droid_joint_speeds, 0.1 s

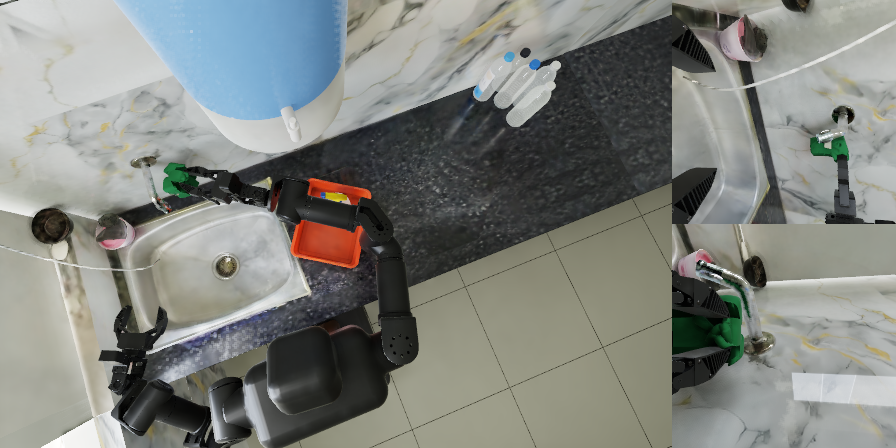R joints -83 -19 79 -77 -78 7 -1, 648 165 299, 57 82 -4, 82 -57 0, 32. L joints 18 19 59 -139 23 52 -61, 365 435 169, 89 -38 -26, -39 -92 0, 94. Camera 209 -124 1290, 16 -7 -99, -36 -93 1

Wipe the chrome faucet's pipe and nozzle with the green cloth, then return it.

[-0.04, 0.19, 0.00, 0.23, 0.00, 0.02, 0.06, 1.00, 0.00, 0.00, 0.00, 0.00, 0.00, 0.00, 0.00, 0.00]
